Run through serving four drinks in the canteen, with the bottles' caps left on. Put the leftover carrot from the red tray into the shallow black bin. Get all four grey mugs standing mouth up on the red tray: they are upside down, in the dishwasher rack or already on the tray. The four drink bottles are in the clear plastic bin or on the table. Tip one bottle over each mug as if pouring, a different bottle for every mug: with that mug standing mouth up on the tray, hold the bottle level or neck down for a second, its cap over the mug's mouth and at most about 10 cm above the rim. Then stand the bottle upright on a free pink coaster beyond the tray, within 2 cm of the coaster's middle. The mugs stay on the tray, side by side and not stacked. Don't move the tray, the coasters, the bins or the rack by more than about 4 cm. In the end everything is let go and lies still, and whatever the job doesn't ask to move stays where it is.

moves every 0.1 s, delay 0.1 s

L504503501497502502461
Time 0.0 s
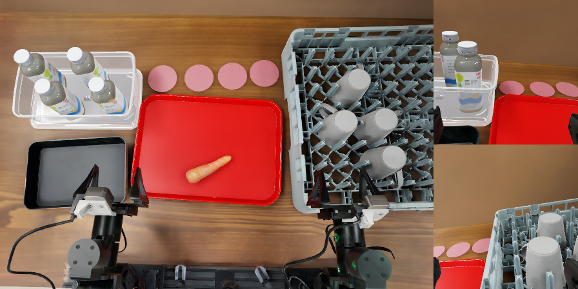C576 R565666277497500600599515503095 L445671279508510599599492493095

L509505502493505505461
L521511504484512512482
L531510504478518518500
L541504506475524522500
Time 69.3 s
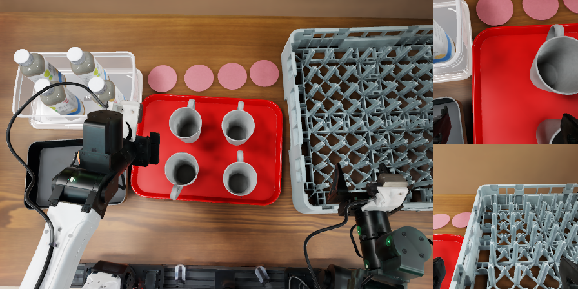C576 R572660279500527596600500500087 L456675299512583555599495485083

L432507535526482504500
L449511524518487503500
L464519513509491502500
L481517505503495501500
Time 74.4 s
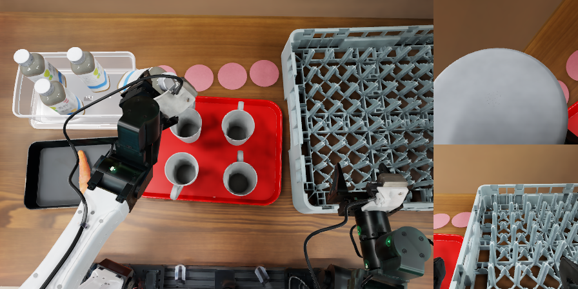C576 R572660279500527596600500500087 L469657322499544590550578463056

L553546495497524557490
L554550497498524557490
L551548498499524554490
L547546499499523552490
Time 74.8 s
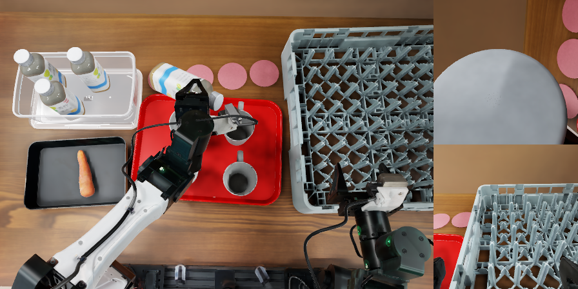C576 R572660279500527596600500500087 L486668321503542591500591458056

L533534500500517541490
L524519501502513530490
L513501502504507516490
L507493502504503508490
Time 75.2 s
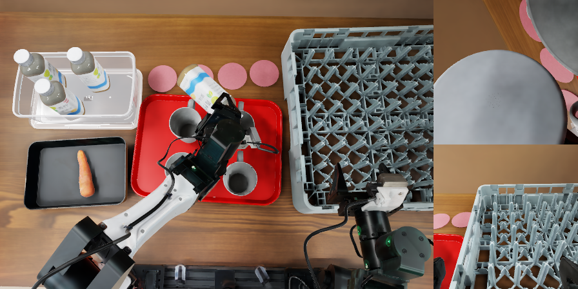C576 R572660279500527596600500500087 L498683321504545589449578463056

L504493501503501504490
L504494500502500502490
L504495500
L504495499
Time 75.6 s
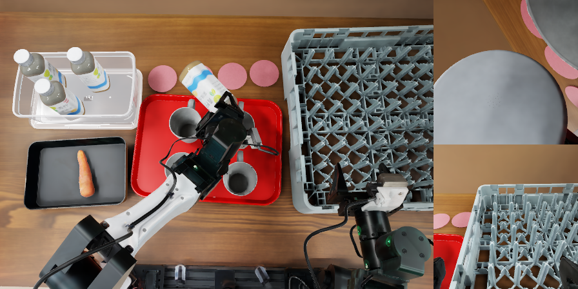C576 R572660279500527596600500500087 L498682321504544590445576465056

L502497499
hold
hold
hold
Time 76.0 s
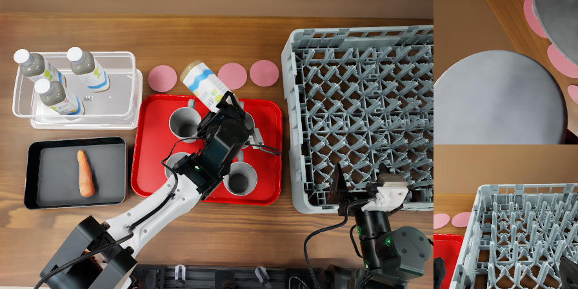C576 R572660279500527596600500500087 L499681321503543590445576466056

hold
hold
L501500503499498495490
L502500506498497491490
L503500514495492479490
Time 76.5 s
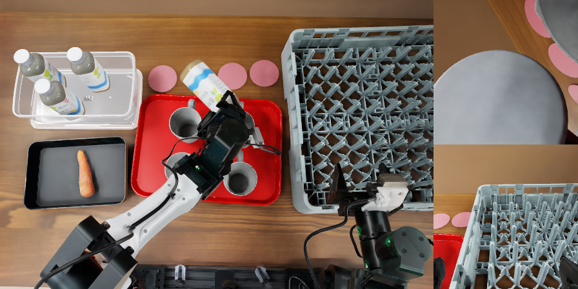C576 R572660279500527596600500500087 L499681322503543590446577465056

L503502521491488469490
L504502528489484457490
L502501533488481450490
L504501534487480446490
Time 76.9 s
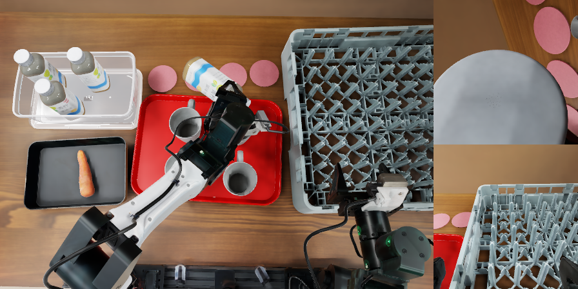C576 R572660279500527596600500500087 L502681326504549587466583455056

L506502534486480444490
L507504533485480442490
L508506532484480442490
L508508532484480442490
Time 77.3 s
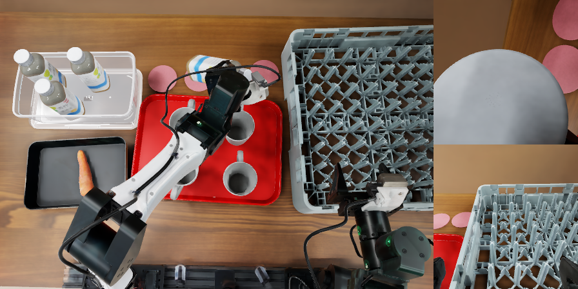C576 R572660279500527596600500500087 L505680339512556582526578443056

L508509531484480442490
L508513530483481443490
L508515530483481443490
L507522526485484451490
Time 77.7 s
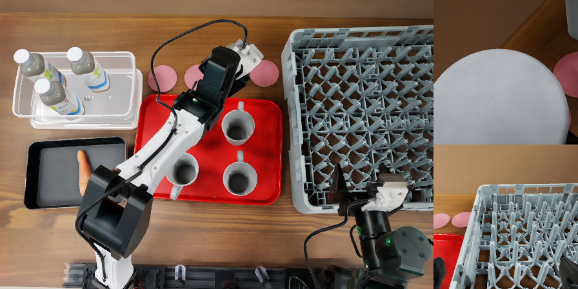C576 R572660279500527596600500500087 L508682350525558578572542445056

L505529520487487458490
L503530510490492472490
L501529503492496483490
L499519499494499491490
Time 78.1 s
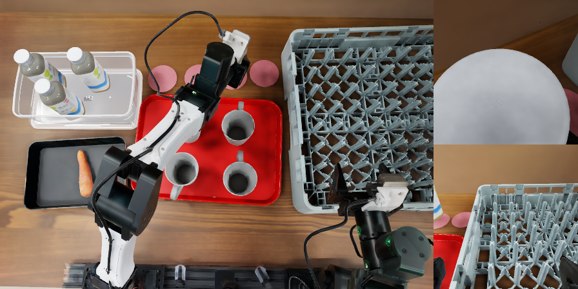C576 R572660279500527596600500500087 L511688357535554577589508454056

L497514498496500494490
L496513497496501496490
L495514497496501497490
L494515496495501498490
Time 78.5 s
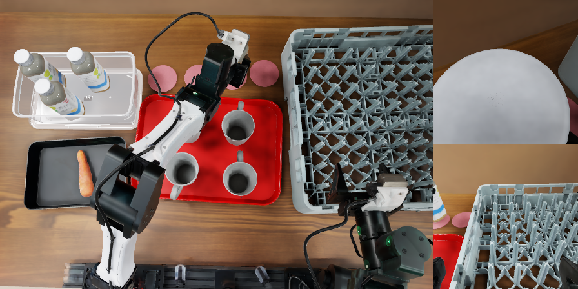C576 R572660279500527596600500500087 L512688358537552577589503455056

L494515496495501498490
L494515497496501499490
L496512497497500499490
L499507498
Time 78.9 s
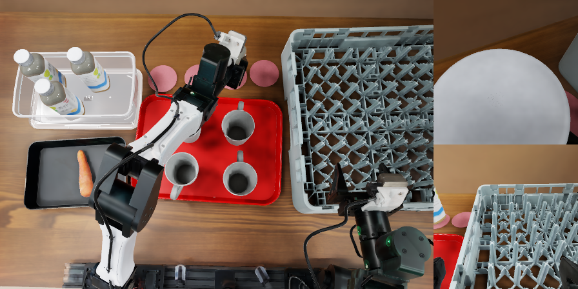C576 R572660279500527596600500500087 L511691357538554575589501455056

L501502499
L501502499
L501502499
L501502499
L501502499
L501502499
L501502499
L501502499
L501502499
L501502499
L501502499499501501535
L501502499499501501535
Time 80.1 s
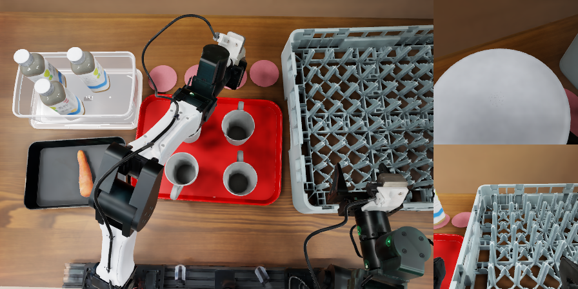C576 R572660279500527596600500500087 L511692357538554575589500455059

L500501499500501501527
hold
L499498500
L500496501
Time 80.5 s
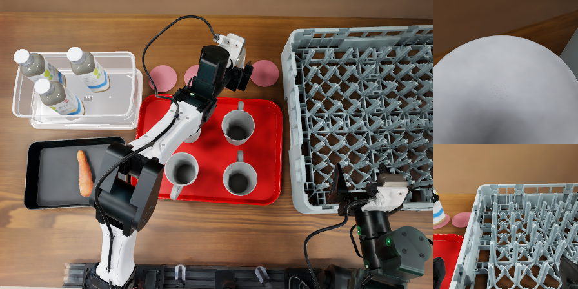C576 R572660279500527596600500500087 L511693357538555574589499454089

L500496501
L498491496
L495485491
L489468478
L485444469503499499500
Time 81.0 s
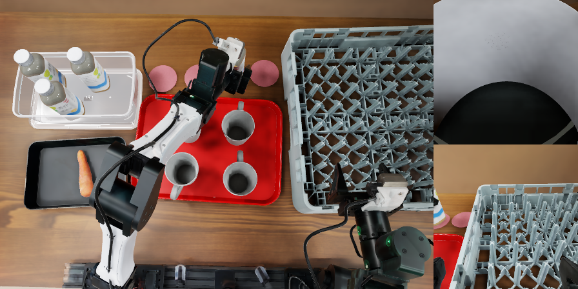C576 R572660279500527596600500500087 L509697354537559572589499454089

L469430468507495498500
L454431470510491497500
L436453472508486498500
L424471475506482499500
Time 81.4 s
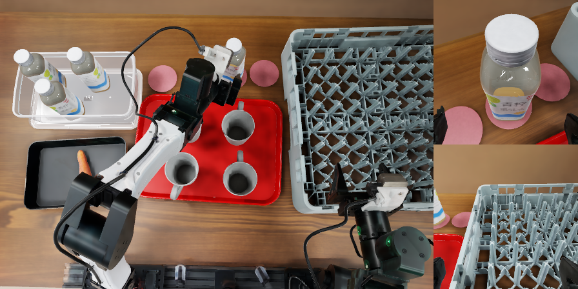C576 R572660279500527596600500500087 L500683342536557574590499456089

L418480477505480500500
L418481477506479500500
L418479477507478500500
L417481477507478500500
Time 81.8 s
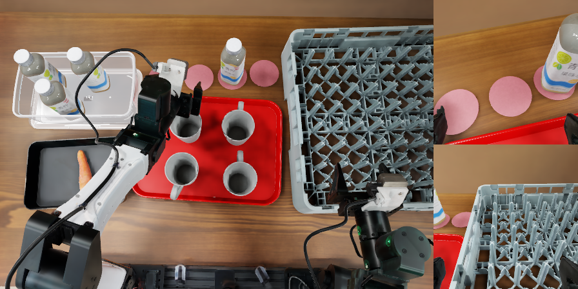C576 R572660279500527596600500500087 L475681334522556580596501474089

L416483477506478500500
L415486477506478500500
L415487476507478500500
L416488475506478500500
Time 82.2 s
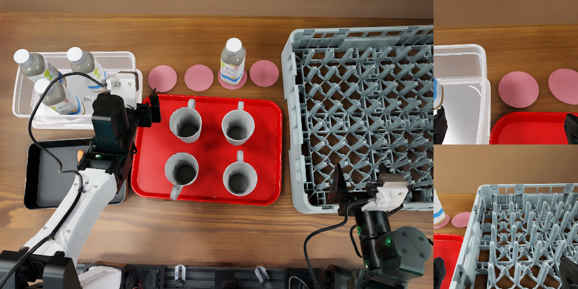C576 R572660279500527596600500500087 L447680328502553584600501497089

L417489474506479501500
L419489475506480501500
L425490476506482501500
L432491477505484501500
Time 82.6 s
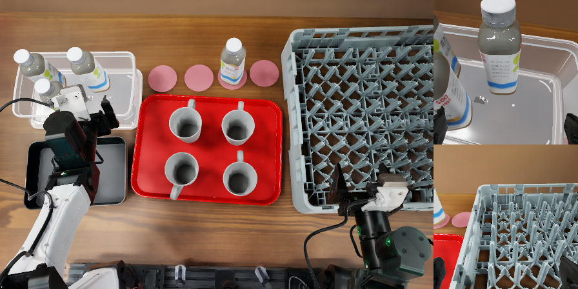C576 R572660279500527596600500500087 L417681321480551584597501523089

L452490483504490501500
L468490489504494502500
L486491496503498502500
L493493498
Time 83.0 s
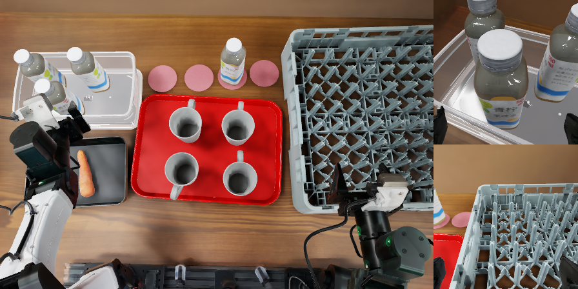C576 R572660279500527596600500500087 L401680317468548582593500536089

L497494499
L497494499
L497494499
L497494499
L498495499
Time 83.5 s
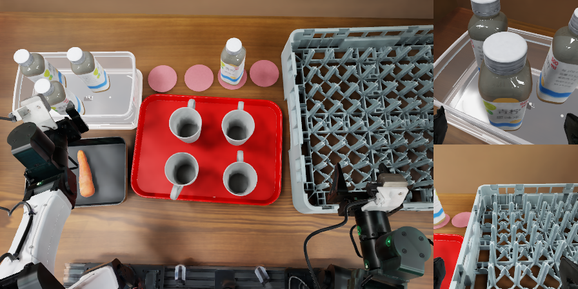C576 R572660279500527596600500500087 L400680317468548582593500536089

L499495499
L499495500
L499495500
L500495500
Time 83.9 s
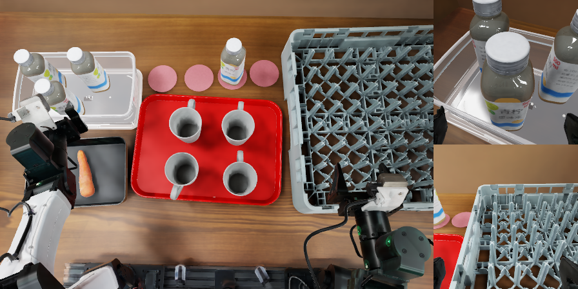C576 R572660279500527596600500500087 L400680316468548582593500536089

L500496500
L500497500
hold
hold
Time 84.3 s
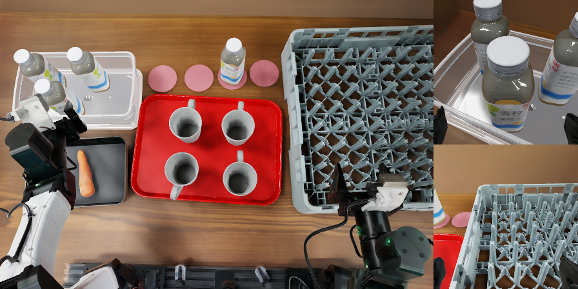C576 R572660279500527596600500500087 L400679316468547582593500536089

hold
L498504506
L495508512
L491517520
L488526527
L486523533
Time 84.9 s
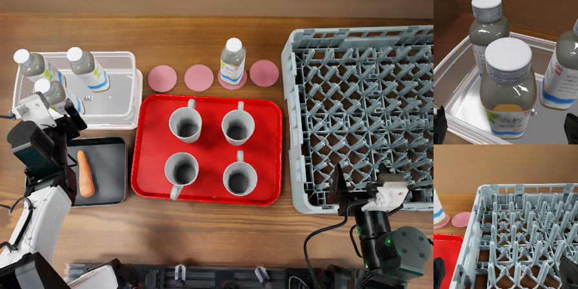C576 R572660279500527596600500500087 L398682320468546583593500536089

L485521535
L488518530
L490516526
L494509517
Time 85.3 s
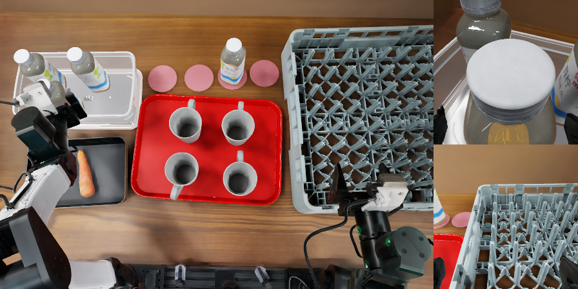C576 R572660279500527596600500500087 L394688329468547582593500536089

L497505512
L498502508
L499502508
L499503508
L499503508
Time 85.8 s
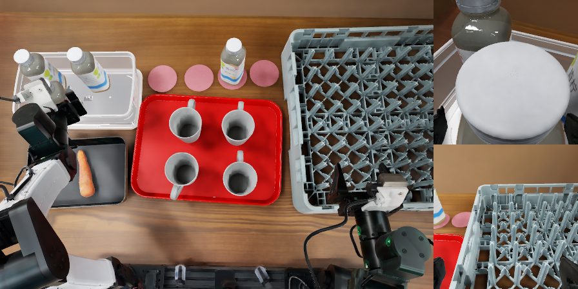C576 R572660279500527596600500500087 L394689331468547582593500537089

L499503505500500500460
L500502503500500500460
L500501502500500500460
L500501501500500500460
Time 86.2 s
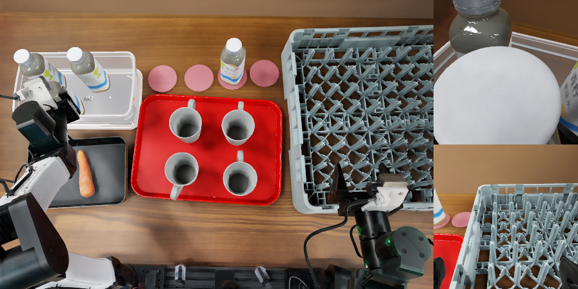C576 R572660279500527596600500500087 L393690332468547582593500537057

L500501500500500500460
L500501500500500500460
hold
L500483502
L501465505
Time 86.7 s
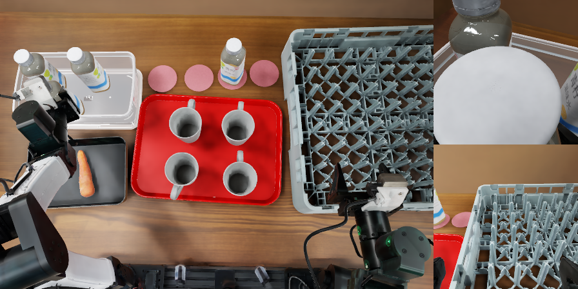C576 R572660279500527596600500500087 L393690332468547582593500537056

L504443509
L507423512505500502490
L509405517508500504490
L508400516509499504490
